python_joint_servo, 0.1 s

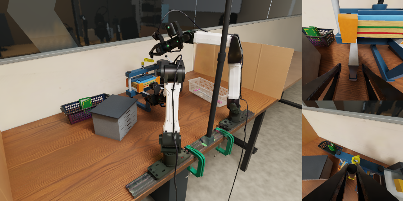R joints 26 98 101 -29 -2 0, 472 -29 364, 80 40 -45, 44 -90 -1, 18. L joints -43 109 50 34 -45 -21, 417 37 104, 94 11 -34, 12 -99 0, 50. Camera -414 679 646, 69 -55 -47, -62 -78 -1
right.servo_j([0.446, 1.708, 1.771, -0.505, -0.027, -0.002])
right.gripper.move(0.018)
left.servo_j([-0.755, 1.900, 0.869, 0.587, -0.785, -0.358])
left.gripper.move(0.050)

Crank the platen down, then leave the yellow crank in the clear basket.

right.servo_j([0.378, 1.595, 1.691, -0.547, -0.043, 0.009])
right.gripper.move(0.000)
left.servo_j([-0.814, 1.840, 0.801, 0.531, -0.840, -0.408])
